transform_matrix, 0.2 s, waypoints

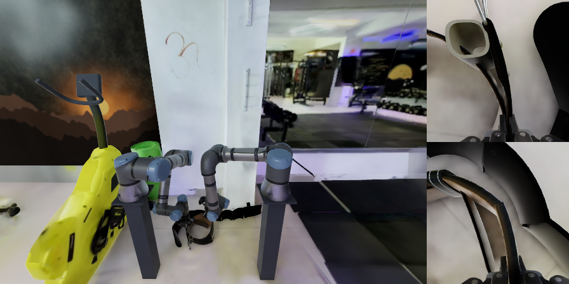R 376 17 110, 19 12 -97, 74 -67 6, 13. L 284 189 79, 1 -3 -100, -11 99 -3, 7. Camera -740 -78 1212, 94 2 -34, 2 -100 -2
right matrix: 0.642 0.744 0.188 0.376 0.736 -0.666 0.123 0.017 0.217 0.059 -0.974 0.110; gripper: 0.013
left matrix: -0.993 -0.115 0.008 0.284 -0.115 0.993 -0.028 0.189 -0.004 -0.028 -1.000 0.079; gripper: 0.007

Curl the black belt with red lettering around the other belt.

right matrix: 0.638 0.747 0.186 0.377 0.740 -0.662 0.121 0.018 0.213 0.060 -0.975 0.109; gripper: 0.000
left matrix: -0.994 -0.107 0.008 0.288 -0.107 0.994 -0.028 0.194 -0.005 -0.028 -1.000 0.080; gripper: 0.000
